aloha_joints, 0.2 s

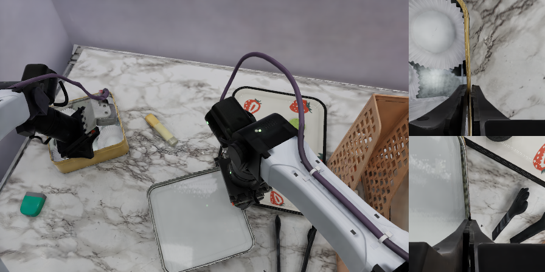R joints 41 119 107 -68 4 14, 307 -36 117, 17 7 -98, 46 -89 2, 2. L joints 13 111 82 -52 31 68, 385 337 63, 24 -47 -85, -85 -52 4, 4. Camera 49 -7 752, 53 10 -84, 19 -98 0
[0.228, 1.941, 1.436, -0.907, 0.544, 1.191, 0.04, 0.720, 2.076, 1.875, -1.190, 0.072, 0.237, 0.02]

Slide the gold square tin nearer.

[0.195, 1.802, 1.252, -0.839, 0.531, 1.193, 0.00, 0.642, 2.024, 1.873, -1.165, 0.032, 0.148, 0.00]
